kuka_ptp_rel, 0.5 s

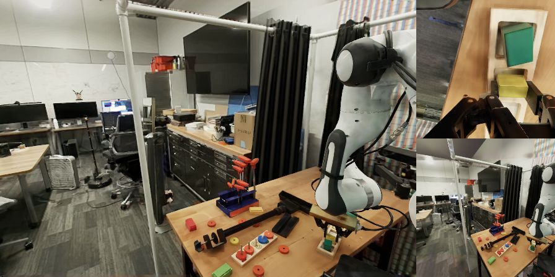R joints -39 29 -12 -148 -10 185 50, 268 -351 29, -1 -14 -99, 100 2 -1, 32. Camera 125 468 606, 69 -69 -24, -71 -70 -2

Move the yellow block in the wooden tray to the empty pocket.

PTP_REL {A1 1.10, A2 -6.33, A3 -1.44, A4 -2.50, A5 -0.21, A6 -3.85, A7 -0.55}
GRIP(0.0)
